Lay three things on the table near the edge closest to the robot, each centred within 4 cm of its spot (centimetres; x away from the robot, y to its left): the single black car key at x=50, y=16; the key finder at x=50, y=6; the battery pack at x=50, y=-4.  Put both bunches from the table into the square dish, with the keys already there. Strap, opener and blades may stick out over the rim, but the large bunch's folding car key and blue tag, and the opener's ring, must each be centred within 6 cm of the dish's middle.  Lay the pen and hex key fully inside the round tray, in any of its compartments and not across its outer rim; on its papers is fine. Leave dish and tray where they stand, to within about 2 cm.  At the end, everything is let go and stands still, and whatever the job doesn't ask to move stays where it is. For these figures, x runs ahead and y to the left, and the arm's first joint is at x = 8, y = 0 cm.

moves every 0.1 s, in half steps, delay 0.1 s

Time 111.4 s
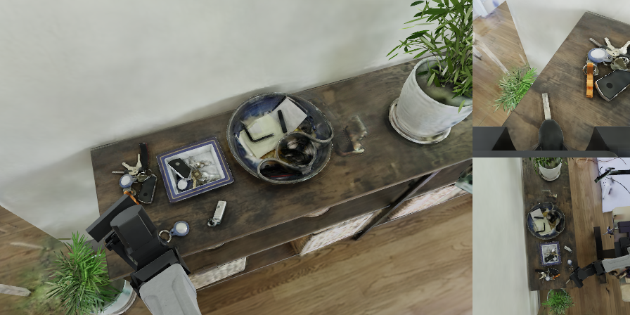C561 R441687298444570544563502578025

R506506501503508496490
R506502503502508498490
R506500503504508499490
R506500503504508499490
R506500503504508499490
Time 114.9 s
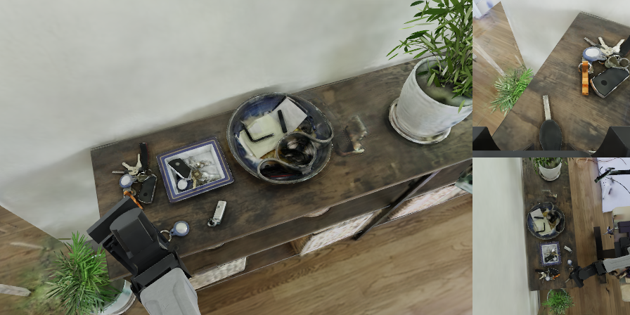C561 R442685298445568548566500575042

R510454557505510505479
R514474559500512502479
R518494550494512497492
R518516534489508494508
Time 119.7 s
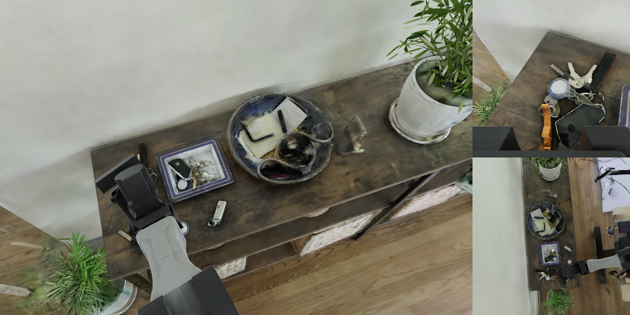C561 R438691323449568553572500569020

R496496499
R498496500
hold
hold
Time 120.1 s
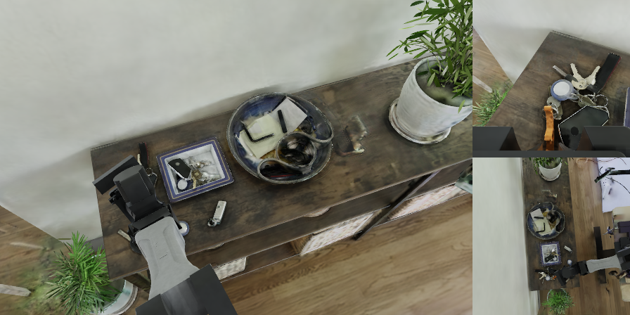C561 R437691323448567553571500570020

R503500496
R503500496
R503500496
R503500496
R503500496
hold
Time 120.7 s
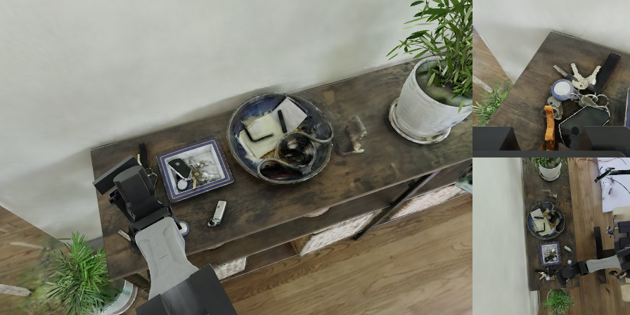C561 R437691323448567553571500570020

hold
R500496500
R500496500
R500496500
R500496500
R500496500
R500496500
R500496500
R500496500500500500479
R500496500500500500479
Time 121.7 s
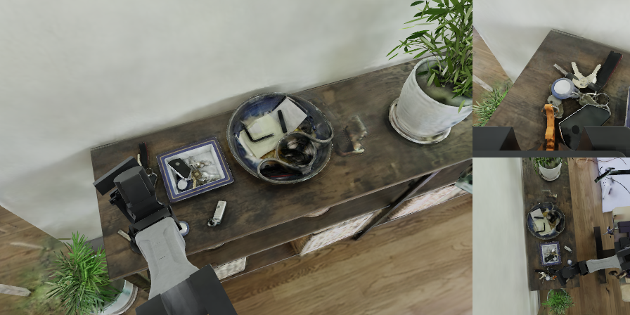C561 R437691322448567553571501570015

R500496500500500500491
R500496500500500500492
R500496500500500500492
R500496500
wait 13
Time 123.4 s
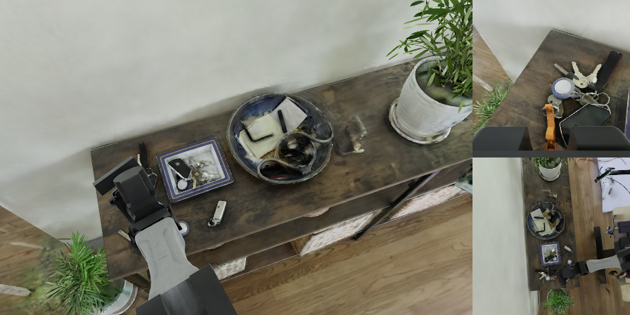C561 R437691322448567552571501570008

hold
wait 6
R499468504506500503492
R497440506513500506492
R497408508518500511492
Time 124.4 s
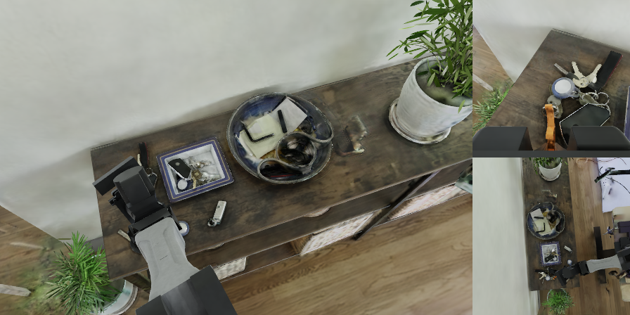C561 R437690322448567553571501570008

R497394508522500512492
R499396506522500512492
R499406504520500512492
R500426502515500509492
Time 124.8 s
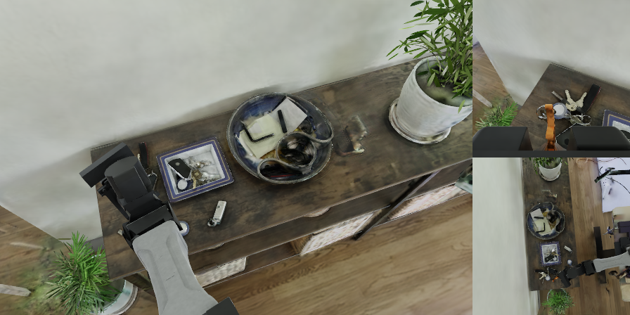C561 R436670324443555561571497570008

R499438504513500508492
R499464504508500503492
R499486504
R499498504
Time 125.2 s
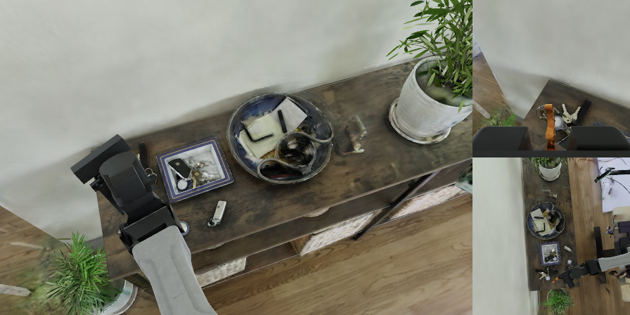C561 R436660324441549564572496570008

R499500506
R499500506
R499500506
R499498506
R499498506
R499500506
R499502504
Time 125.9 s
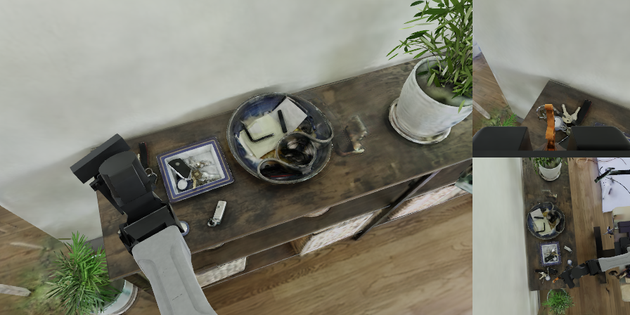C561 R436660324441549564572495570008

R499504504
R500506502
R500506502
R500508502
R500506502
R500506502
R500506502
R500506502
R500506502
R500506502
R500506502
R500506502
R500506500
hold
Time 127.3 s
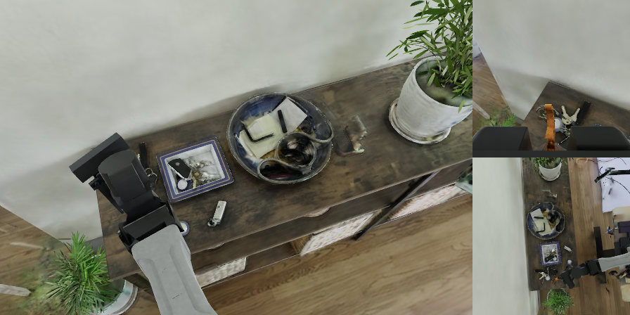C561 R435660324441549564571495570008

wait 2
R521502510496506499492
R541502522489512496492
R565504532481518493492
R586506540475526490492
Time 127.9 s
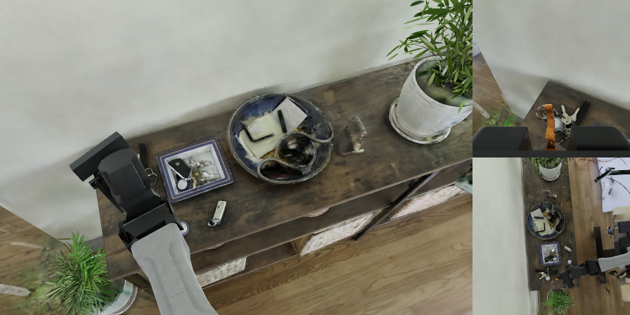C561 R436659325442550564572495569008

R591514535473526489492
R595524527468526486492
R594530521464528485492
R590532518464528485492
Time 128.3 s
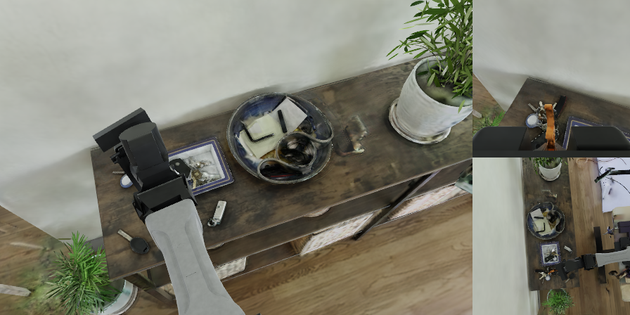C561 R447657334450556566579497562008

R596530517464530485492
R602528518464532485492
R597526515466530486492
R599528514464532485492
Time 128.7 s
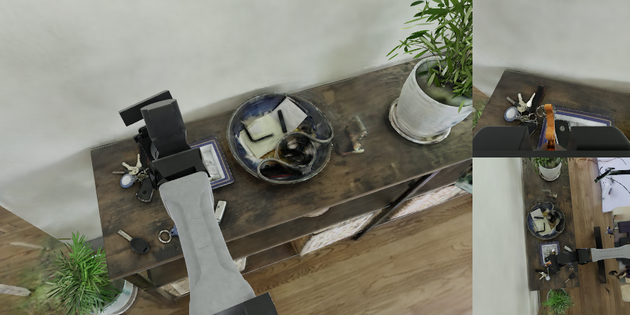C561 R459658340461567564585499553008

R601530512462532485492
R588530506464530487492
R584548497468526488492
R577566489470524488492
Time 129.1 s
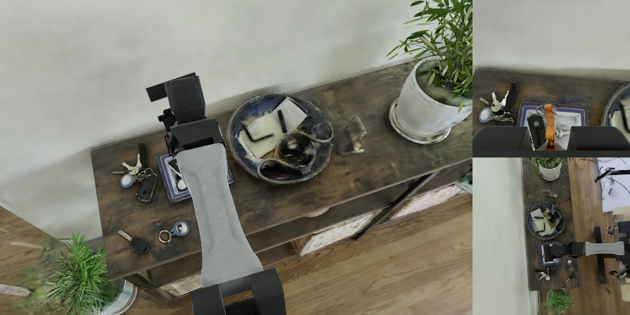C561 R470659347472575560591500542008

R558586484475518492492
R541594487483514495492
R529572487489512496492
R522566488494510497492
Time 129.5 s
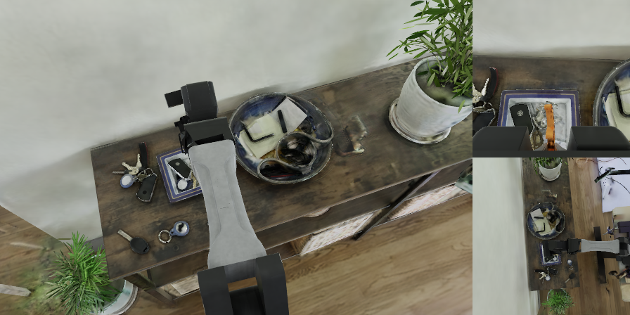C561 R477669345478582553593501537008

R521552498502510500492
R521548498504510501492
R521536498504510501492
R520518500506510501492
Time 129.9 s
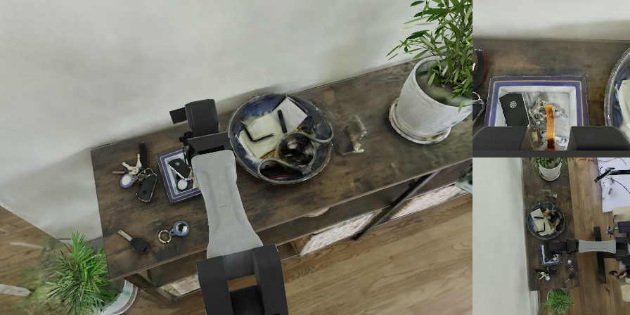C561 R477680343479584550593501537008

R518508503508510501492
R520504502506510501492
R520502500504510501492
R521504498504510501492
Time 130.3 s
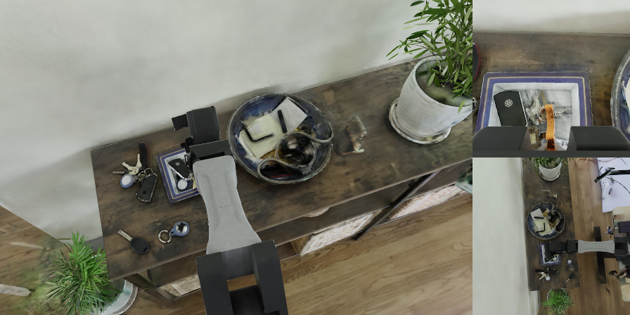C561 R477684342479584550593501537008

R521506496504510501492
R521506496502510500492
R521502496502510500492
R521496498504510501492
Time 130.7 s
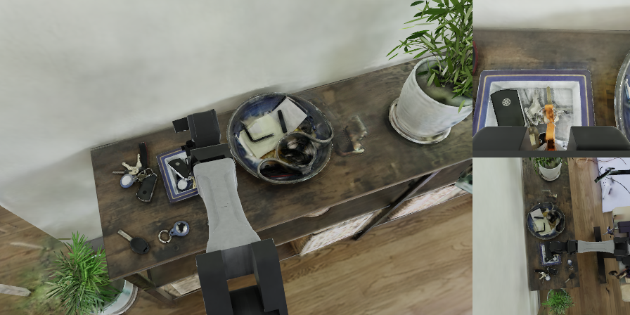C561 R477686342479584550593501537008

R521496498502508500492
R521496496502510500492
R521494496502508500492
R521494496502510500492
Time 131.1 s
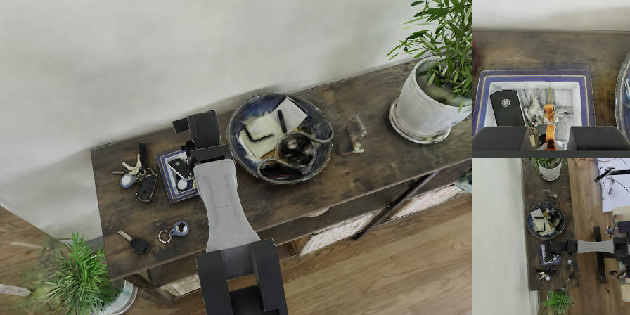C561 R477686342479583551593501537008

R521494496502510500492
R519492493500508500492
R516490493
R509488495
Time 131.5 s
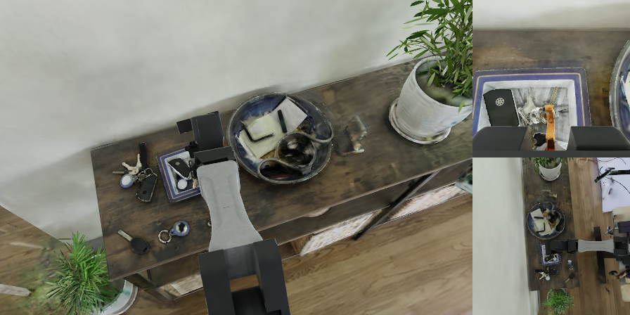C561 R479687342480583552594501534008

R505488497
R501490496
R499492496
R499496496
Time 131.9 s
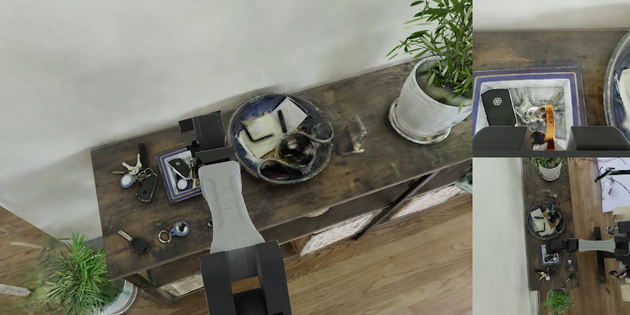C561 R480686342481583553594501533008

R499498496
R499502496
hold
hold
